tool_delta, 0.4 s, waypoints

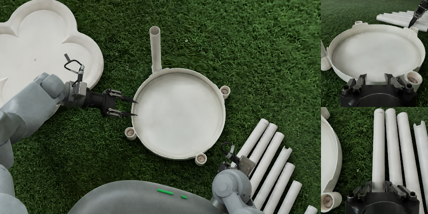R 238 1227 161, 21 93 30, 83 -1 -56, 28. L -88 1208 359, 83 56 -2, -3 0 -100, 41. Camera 1244, 0 96 29, 100 0 0

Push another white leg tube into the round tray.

R536496428506518475472 L500500500500500500501
